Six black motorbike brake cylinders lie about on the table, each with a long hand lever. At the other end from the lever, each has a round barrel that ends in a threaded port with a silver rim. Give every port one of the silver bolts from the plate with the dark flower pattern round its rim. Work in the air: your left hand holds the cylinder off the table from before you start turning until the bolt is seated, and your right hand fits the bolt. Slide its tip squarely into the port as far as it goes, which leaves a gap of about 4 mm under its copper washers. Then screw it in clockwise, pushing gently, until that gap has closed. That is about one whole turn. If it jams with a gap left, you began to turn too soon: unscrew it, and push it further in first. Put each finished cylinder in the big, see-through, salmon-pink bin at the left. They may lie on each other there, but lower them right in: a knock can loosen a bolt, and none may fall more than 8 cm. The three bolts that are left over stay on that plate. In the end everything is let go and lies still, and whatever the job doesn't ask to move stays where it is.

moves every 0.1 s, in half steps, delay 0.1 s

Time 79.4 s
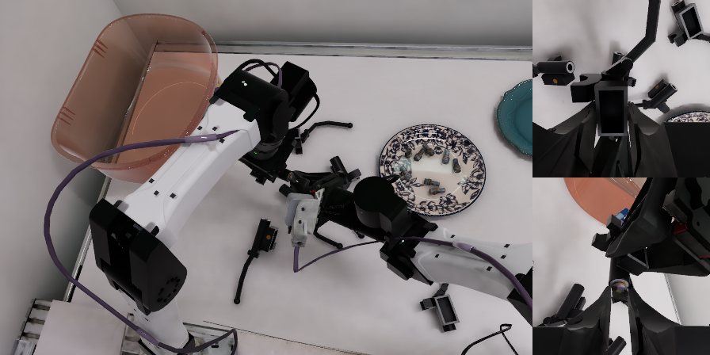C565 R485676328415515551538449577015 L475675331473593526553492584028

R500504498346522591490 L506500501
R499506496346522591490 L506500501
R497506496346522591490 L504498501
R493506497348520591490
R491506497348520593490 L501498504
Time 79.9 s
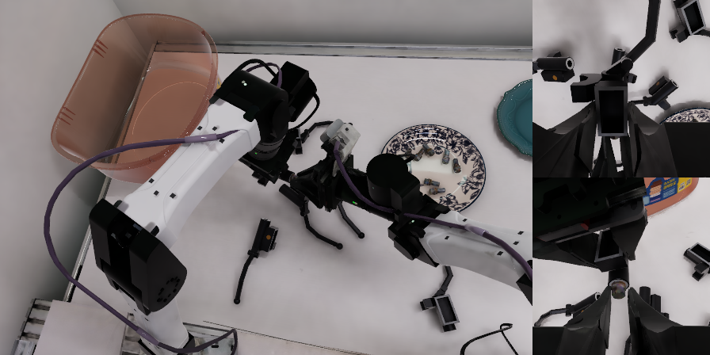C565 R486677328417516553554546571015 L476675330475594524553493584028

R489506498350520592490 L501498504
R489506498348520595490 L501498504
R491506497346520595490 L501498504
R493504495347520597490 L503498504
R497502492345520599490 L507498503
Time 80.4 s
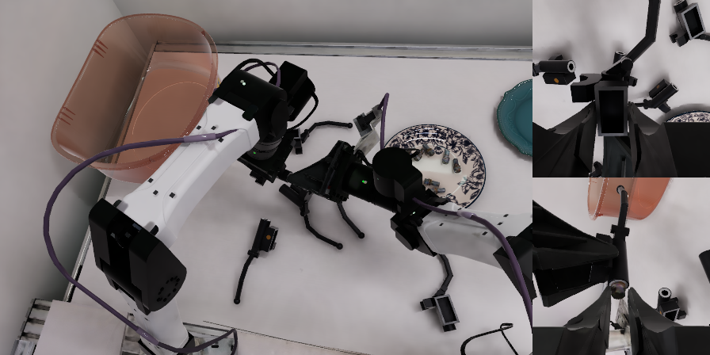C565 R485679328417517553520598501015 L475675331473593525553493585028

R499500492382514576490 L509498503
R499498492421508555490 L509498503
R499496492453504535490 L509498503
R499494492475500521490 L507498503
R497494492486498515490 L506498501
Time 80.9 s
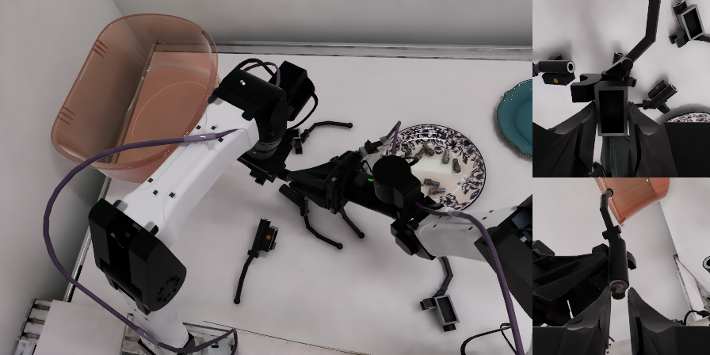C565 R484679327417518552491589455015 L475675331473593525552493585028

R497494492492498512490 L504498501
R497494492494498511490 L504498501
R497494492497496509490 L504498501
R497494492499496506490 L504498501
R495494493
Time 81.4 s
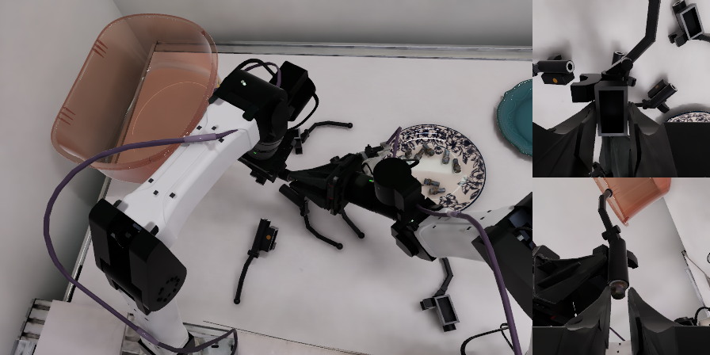C565 R485679327416517552487586451015 L475675331473593525553492585028

R497494492
R497494492
R495494495
R495494495
R495494495
R495494495
R495496495504496501516
R497496494504498499516
